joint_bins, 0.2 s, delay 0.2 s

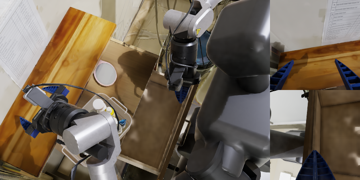R joints -35 -57 46 -136 97 -71 70, 143 -30 -30, -28 56 -78, 96 9 -27, 0. L joints -38 51 -9 -122 -145 -83 -122, 535 227 148, 81 -10 -57, -14 -99 -2, 102. Camera 146 366 1112, 13 -30 -95, -91 -41 0

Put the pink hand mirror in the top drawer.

127 128 128 128 128 127 129 0 128 128 128 128 128 128 128 255
